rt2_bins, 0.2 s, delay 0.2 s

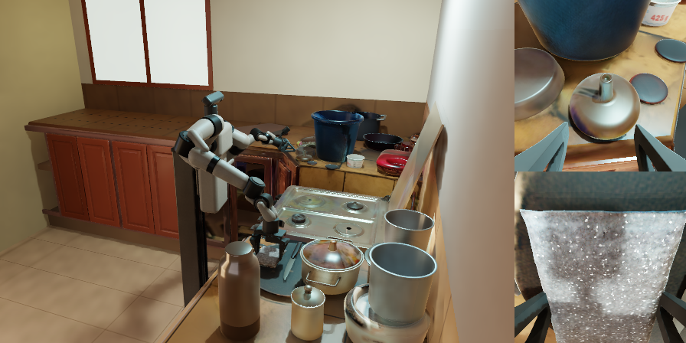R 412 -492 66, -1 -15 -99, 99 -11 1, 81. L 319 602 128, 86 30 -42, 33 -95 0, 53. Base. Camera 658 -1641 807, -23 91 -34, 97 24 0

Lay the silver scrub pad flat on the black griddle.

0 128 128 127 128 128 128 141 128 128 128 128 128 128 102 128 128 128
